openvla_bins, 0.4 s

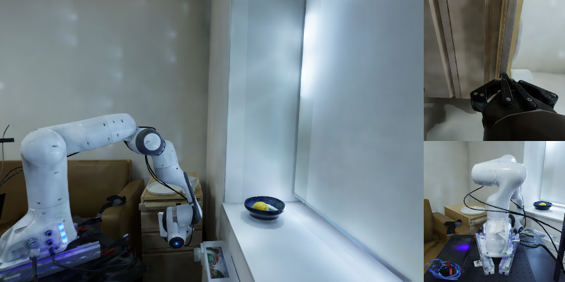R -196 405 1269, -11 -15 98, -2 -99 -15, 0. Camera 719, 0 -99 -13

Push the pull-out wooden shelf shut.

126 126 142 128 128 128 0
